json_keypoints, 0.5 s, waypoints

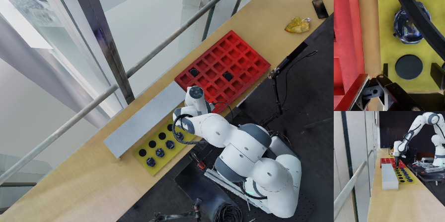R 547 -23 21, -1 -1 -100, 0 100 -1, 67. Camera 341 362 1466, 20 -19 -96, -67 -74 1
{"arm": {"points": [547.9, -22.4, 141.4, 547.2, -66.5, 21.7, 547.1, 20.1, 21.1]}}

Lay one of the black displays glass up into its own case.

{"arm": {"points": [548.0, -22.3, 137.2, 548.3, -65.7, 17.4, 548.2, 20.4, 17.1]}}
